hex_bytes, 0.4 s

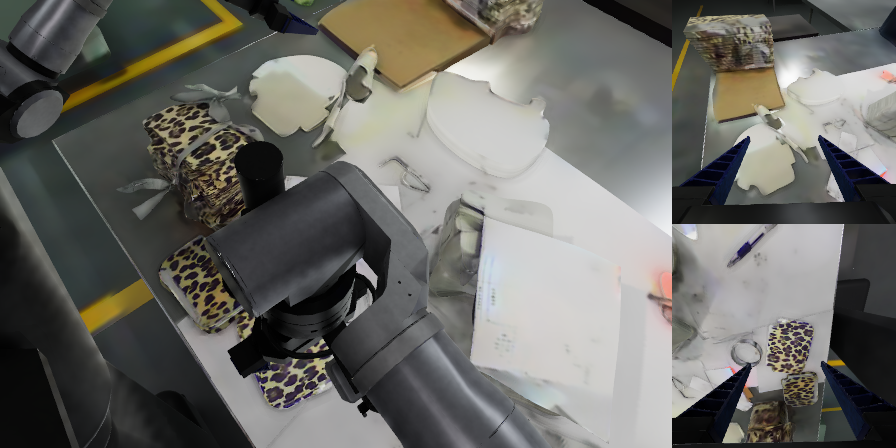R -40 575 194, 0 100 0, -81 0 -59, 103. L -57 467 717, 75 58 30, 39 -2 -92, 103. Camera 704, 0 84 54, 100 0 0

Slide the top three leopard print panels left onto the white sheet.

done
